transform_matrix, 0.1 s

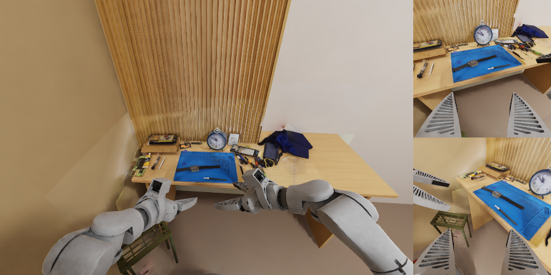R 454 -51 89, 49 59 -64, 77 -64 0, 119. L 453 130 89, 73 -30 -62, -38 -93 0, 119. Base. Camera 51 27 662, 81 0 -59, 0 -100 0
right matrix: 0.416 0.766 0.490 0.454 0.491 -0.643 0.588 -0.051 0.766 -0.004 -0.643 0.089; gripper: 0.119
left matrix: 0.570 -0.378 0.729 0.453 -0.235 -0.926 -0.297 0.130 0.787 -0.002 -0.617 0.089; gripper: 0.119
base: 0.000 0.000 0.000

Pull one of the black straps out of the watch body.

right matrix: 0.416 0.766 0.491 0.454 0.491 -0.643 0.587 -0.051 0.766 -0.003 -0.643 0.089
left matrix: 0.569 -0.379 0.730 0.453 -0.234 -0.926 -0.297 0.130 0.788 -0.001 -0.616 0.089
base: 0.010 -0.003 0.002
